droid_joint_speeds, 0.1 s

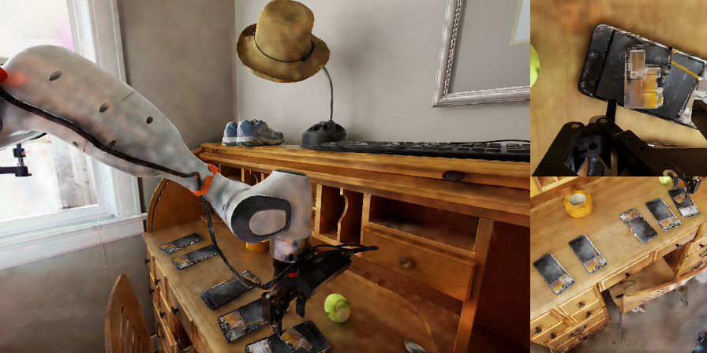R joints -45 53 13 -77 -15 129 -107, 595 -429 223, -1 -3 -100, -98 19 0, 68. Camera 232 -642 638, 78 60 -19, 61 -79 0

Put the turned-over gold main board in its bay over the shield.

[0.02, -0.02, -0.03, -0.02, 0.05, 0.02, 0.01, 0.20]
